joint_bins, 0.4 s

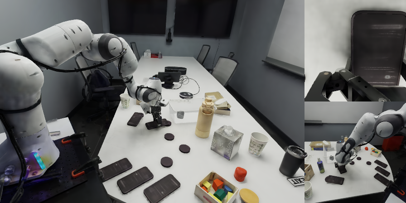R joints 22 69 -8 -81 9 154 26, 677 175 11, 9 -2 -100, 26 97 0, 77. Camera 83 -608 653, 52 74 -43, 83 -56 3

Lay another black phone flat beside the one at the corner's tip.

130 120 126 120 128 129 129 107
